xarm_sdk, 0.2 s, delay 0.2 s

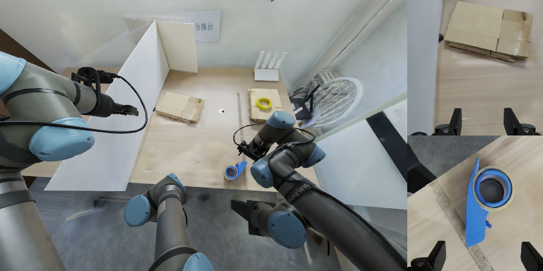R 286 -190 150, -21 14 -97, 53 84 0, 82. L 369 361 405, 45 -1 -89, 0 -100 1, 50. Camera 102 10 785, 44 7 -90, 10 -99 -3
right.set_servo_cartesian([286.0, -189.7, 150.4, 179.9, -14.7, 147.7])
right.set_gripper_position(800)
left.set_servo_cartesian([369.1, 361.2, 405.5, 179.5, -26.8, 0.1])
left.set_gripper_position(483)

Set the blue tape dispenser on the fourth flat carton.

right.set_servo_cartesian([264.9, -185.0, 79.4, 180.1, -14.9, 147.7])
right.set_gripper_position(794)
left.set_servo_cartesian([369.1, 361.3, 405.5, 179.5, -26.8, 0.1])
left.set_gripper_position(482)
